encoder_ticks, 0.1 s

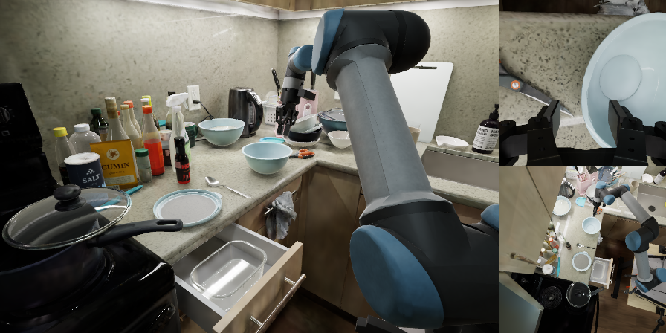R joints -228 -39 45 -84 -78 131, 649 -444 131, 1 29 -96, 0 96 29, 42. Camera 103 429 420, 58 -71 -39, -77 -63 0
-544,1609,2560,1096,1155,3537,42

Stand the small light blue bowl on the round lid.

-543,1609,2566,1090,1156,3538,42
